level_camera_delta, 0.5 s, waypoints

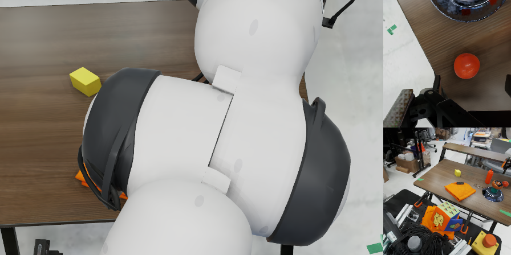R 145 850 645, -1 100 0, -94 -1 35, 80. Camera 930, 0 88 47, 100 0 0

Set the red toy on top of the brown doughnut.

R502502501500500500499
